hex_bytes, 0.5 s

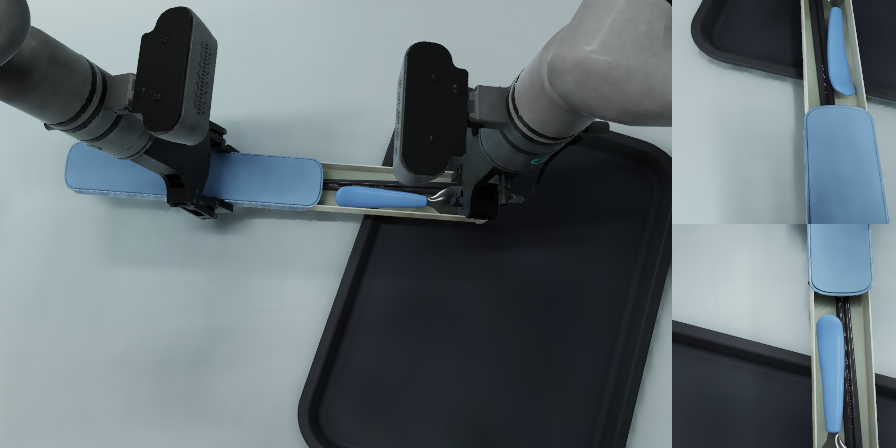R 119 733 225, -13 99 1, 5 -1 100, 19. L -112 761 244, 42 91 -3, -7 0 -100, 50. Camera 826, 0 97 25, 100 0 0

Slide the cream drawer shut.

5CE7FF7ED7FE9E8819B9B800800800800800800E10
